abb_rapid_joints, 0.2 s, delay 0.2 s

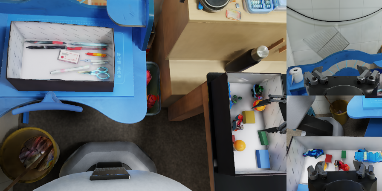R joints -70 -30 -8 94 49 34 -68, 224 -463 197, -14 50 -85, 99 7 -13, 75. L joints 100 -63 -74 -136 -40 34 22, 414 325 327, 93 -27 -26, -28 -96 0, 90. Camera 153 0 906, 21 -14 -97, -4 -99 13
T_ROB_R: MoveAbsJ [-69.9,-29.9,-7.6,93.5,49.4,34.1,-67.8], vmax, fine, tool0;
T_ROB_R: g_MoveTo 74.6;
T_ROB_L: MoveAbsJ [100.2,-62.7,-73.7,-136.3,-40.4,34.4,22.5], vmax, fine, tool0;
T_ROB_L: g_MoveTo 89.8;

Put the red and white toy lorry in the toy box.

T_ROB_R: MoveAbsJ [-60.7,-37.2,-11.5,97.7,52.7,34.2,-71.2], vmax, fine, tool0;
T_ROB_R: g_MoveTo 89.8;
